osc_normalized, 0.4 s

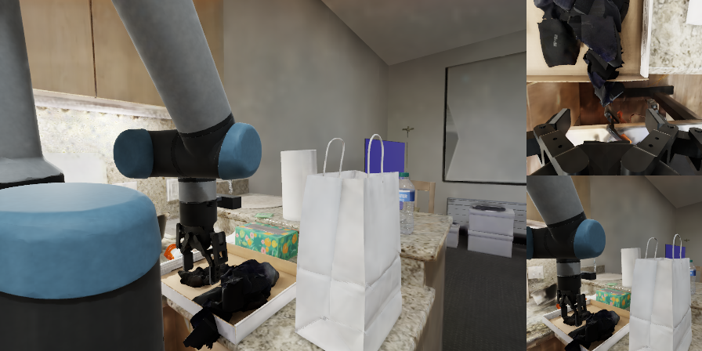R 247 204 143, -1 0 -100, 0 -100 0, 85. Camera -49 -235 386, 75 66 -8, 66 -75 -2

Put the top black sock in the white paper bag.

[-0.004, -0.005, -0.140, 0.000, 0.000, 0.000, -1.00]
